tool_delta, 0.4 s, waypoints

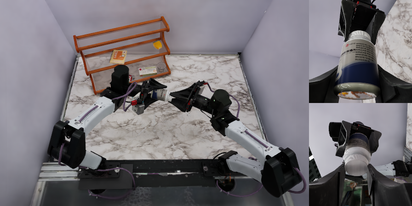R 83 663 398, -89 0 46, -8 98 -15, 39. L 43 669 424, 97 5 -22, -15 88 -45, 49. Camera 962, 1 87 49, 100 -1 0

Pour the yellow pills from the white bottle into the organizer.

R501503500499500499486 L500503500499501496532
